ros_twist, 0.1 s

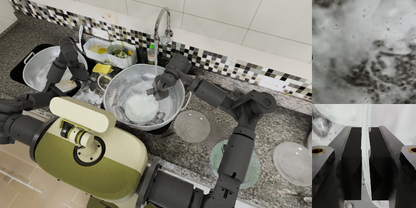R 438 -23 229, 36 29 -89, 70 55 46, 5. L 409 414 82, -2 -1 -100, 4 -100 1, 78. Camera -111 -251 1088, 49 20 -85, 38 -92 0

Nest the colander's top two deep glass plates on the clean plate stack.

right_twist: {linear: {x: -0.005, y: -0.116, z: 0.199}, angular: {x: 0.04, y: -0.02, z: -0.34}}
right_gripper: {position: 0.000}
left_twist: {linear: {x: 0.000, y: 0.000, z: 0.000}, angular: {x: 0.00, y: 0.00, z: 0.00}}
left_gripper: {position: 0.078}
